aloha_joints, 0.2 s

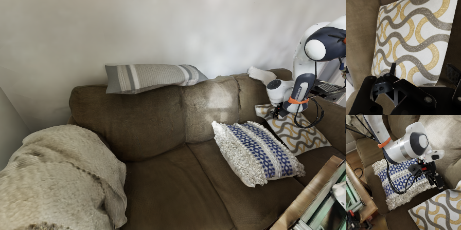R joints 4 53 -42 -116 -50 165 45, 437 -443 416, -15 -69 -71, 25 67 -70, 89. Camera 148 672 937, 69 -45 -57, -51 -86 6
[0.066, 0.929, -0.729, -2.023, -0.874, 2.875, 0.784, 1.00]

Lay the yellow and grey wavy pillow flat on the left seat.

[0.013, 1.034, -0.699, -1.946, -0.864, 2.909, 0.806, 1.00]
